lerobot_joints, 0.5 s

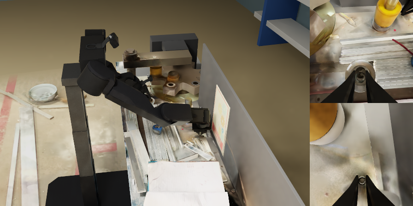R joints -55 2 56 -25 -16 55 33, 544 -32 13, 6 34 -94, 98 -18 0, 13. L joints -3 -39 -50 130 12 57 -60, 282 189 136, 66 -5 -75, -6 -100 1, 17. Camera 68 -1545 1286, 12 82 -56, 99 -14 0
{"right_j1.pos": -54.5, "right_j2.pos": 2.4, "right_j3.pos": 56.3, "right_j4.pos": -25.0, "right_j5.pos": -15.9, "right_j6.pos": 54.9, "right_j7.pos": 32.6, "right_grip.pos": 13, "left_j1.pos": -2.9, "left_j2.pos": -38.6, "left_j3.pos": -50.4, "left_j4.pos": 130.5, "left_j5.pos": 11.6, "left_j6.pos": 56.7, "left_j7.pos": -60.3, "left_grip.pos": 17}

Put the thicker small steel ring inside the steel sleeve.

{"right_j1.pos": -54.5, "right_j2.pos": 2.4, "right_j3.pos": 56.3, "right_j4.pos": -25.0, "right_j5.pos": -15.9, "right_j6.pos": 54.9, "right_j7.pos": 32.6, "right_grip.pos": 0, "left_j1.pos": -3.2, "left_j2.pos": -39.0, "left_j3.pos": -50.1, "left_j4.pos": 129.6, "left_j5.pos": 14.0, "left_j6.pos": 55.6, "left_j7.pos": -57.5, "left_grip.pos": 0}
